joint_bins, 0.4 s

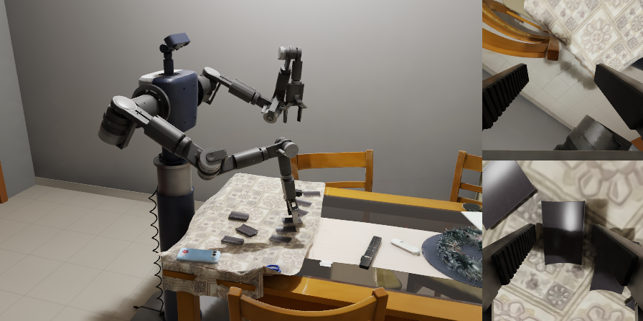R joints -31 92 40 -54 40 89 10, 591 -64 17, 15 10 -98, 50 -86 -1, 64. L joints -151 -78 116 -104 -65 148 -20, 462 382 309, -5 -1 -100, -67 -74 4, 75. Camera 950 -1673 869, -32 88 -34, 94 35 0

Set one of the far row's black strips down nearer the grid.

127 128 128 128 128 127 128 166 128 128 128 128 128 128 128 255
